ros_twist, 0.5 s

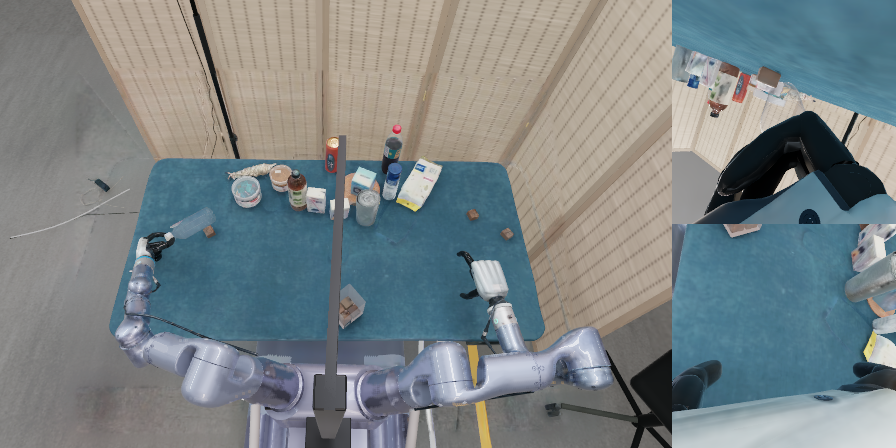R 327 -359 215, 31 53 -79, 90 11 43, 102, tips -16 72 136, -21 161 137, -27 79 86, -39 82 70, -56 79 65. L 477 555 73, 78 -61 -17, 52 77 -36, 31, tips 8 97 112, 28 126 138, 30 80 88, 41 82 68, 57 79 64. Camera -136 0 1289, 50 0 -87, 4 -100 2

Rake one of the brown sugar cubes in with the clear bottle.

right_twist: {linear: {x: 0.000, y: 0.000, z: 0.000}, angular: {x: 0.00, y: 0.00, z: 0.00}}
right_gripper: {position: 0.102}
right_thumb: {thumb_x: 0.000, thumb_y: 0.000, thumb_z: 0.000}
right_index: {index_x: 0.000, index_y: 0.000, index_z: 0.000}
right_middle: {middle_x: 0.000, middle_y: 0.000, middle_z: 0.000}
right_ring: {ring_x: 0.000, ring_y: 0.000, ring_z: 0.000}
right_little: {little_x: 0.000, little_y: 0.000, little_z: 0.000}
left_twist: {linear: {x: -0.085, y: -0.071, z: 0.003}, angular: {x: -0.09, y: 0.09, z: -0.30}}
left_gripper: {position: 0.000}
left_thumb: {thumb_x: 0.000, thumb_y: 0.000, thumb_z: 0.000}
left_index: {index_x: 0.000, index_y: 0.000, index_z: 0.000}
left_middle: {middle_x: 0.000, middle_y: 0.000, middle_z: 0.000}
left_ring: {ring_x: 0.000, ring_y: 0.000, ring_z: 0.000}
left_little: {little_x: 0.000, little_y: 0.000, little_z: 0.000}
